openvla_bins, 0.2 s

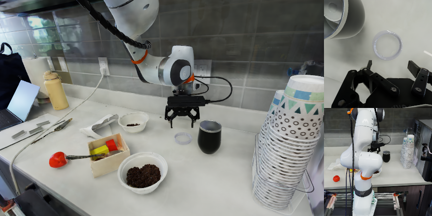R 89 88 718, 4 91 42, -100 2 6, 84. Camera 425, -4 -91 -41

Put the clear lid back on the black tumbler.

128 128 128 128 128 128 254
